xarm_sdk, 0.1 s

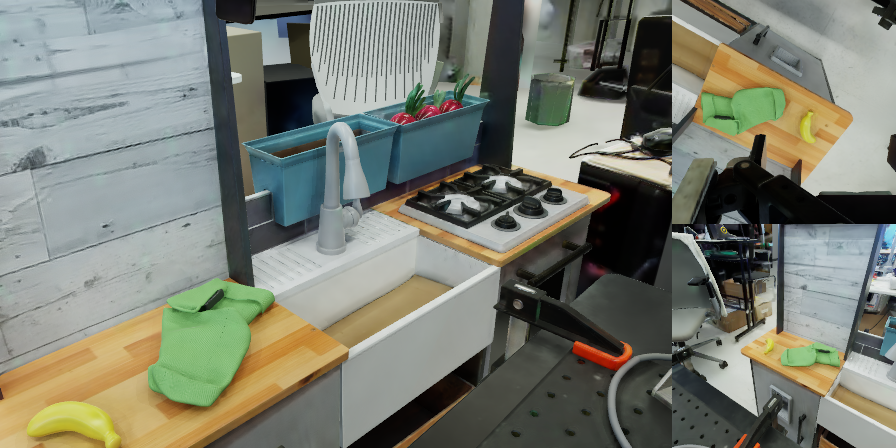R 463 46 417, 16 0 -99, -47 88 -7, 84. Camera 150 290 459, 65 -62 -43, -69 -72 0
arm.set_servo_cartesian([462.9, 46.5, 417.2, -175.8, 8.0, -151.2])
arm.set_gripper_position(846)

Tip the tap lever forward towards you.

arm.set_servo_cartesian([538.1, -0.1, 385.2, -172.2, 9.8, -137.5])
